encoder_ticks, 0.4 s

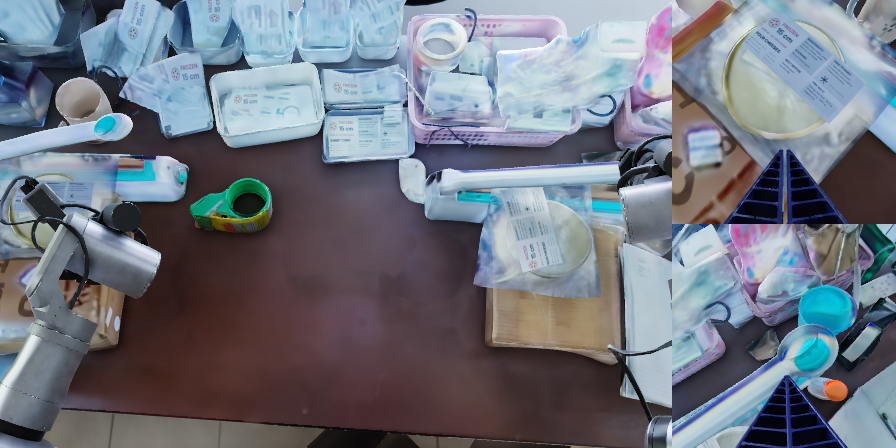R joints -53 -45 18 -59 -24 66 -47, 605 -462 195, 57 -37 -73, -53 -85 0, 0. L joints -37 39 -19 -75 10 82 22, 493 439 96, 35 50 -79, 75 -65 -8, 5. Camera 194 12 1028, 35 1 -94, 4 -100 0
1442,1533,2251,1374,1771,2799,1519,0,1630,2497,1830,1195,2165,2979,2303,5

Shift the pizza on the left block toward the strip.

1463,1521,2241,1219,1767,2958,1602,30,1647,2513,1834,1176,2179,2963,2327,0
